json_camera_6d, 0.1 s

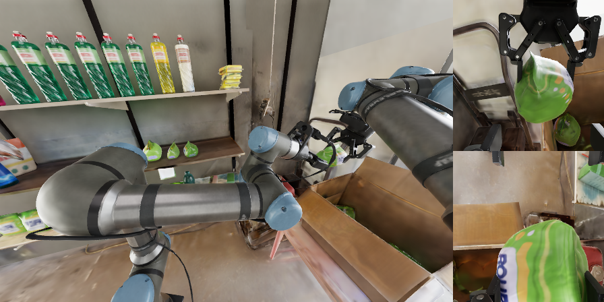R 459 20 542, -30 78 55, -30 -62 72, 76. L 354 21 509, 86 17 49, 32 58 -75, 87. Camera 761, -7 -90 -43
{"right": {"position": [0.459, 0.020, 0.542], "rotation": [-0.906, -0.050, -0.421, -0.302, -0.620, 0.724], "gripper": 0.076}, "left": {"position": [0.354, 0.021, 0.509], "rotation": [0.409, -0.800, -0.439, 0.315, 0.576, -0.755], "gripper": 0.087}}

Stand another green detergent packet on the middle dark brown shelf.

{"right": {"position": [0.459, 0.020, 0.542], "rotation": [-0.906, -0.050, -0.421, -0.302, -0.620, 0.724], "gripper": 0.038}, "left": {"position": [0.359, 0.022, 0.504], "rotation": [0.402, -0.796, -0.453, 0.305, 0.583, -0.753], "gripper": 0.088}}
